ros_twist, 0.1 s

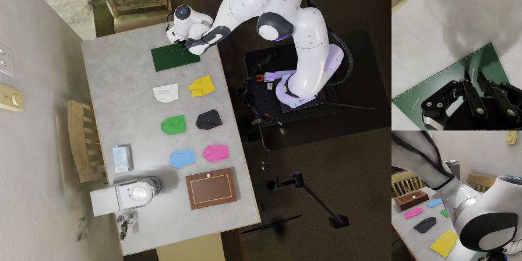R 482 -387 24, 0 0 -100, -84 54 0, 22. Camera 574 223 1414, -2 -10 -99, -97 23 0

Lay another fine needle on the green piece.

twist: {linear: {x: 0.000, y: 0.000, z: 0.000}, angular: {x: 0.00, y: 0.00, z: 0.00}}
gripper: {position: 0.022}
